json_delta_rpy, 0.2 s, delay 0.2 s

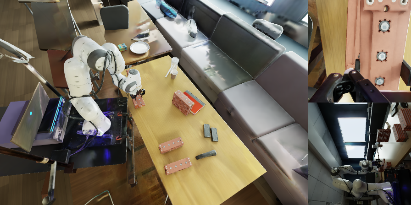R 309 255 107, 1 0 -100, 95 32 1, 61. Camera 379 -481 1173, 6 53 -84, 100 -10 1

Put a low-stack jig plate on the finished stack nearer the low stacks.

{"arm": {"position": {"x": 16.6, "y": -23.2, "z": 4.8}, "rotation": {"roll": 0.0, "pitch": 0.0, "yaw": 4.7}, "grip": 0.23}}
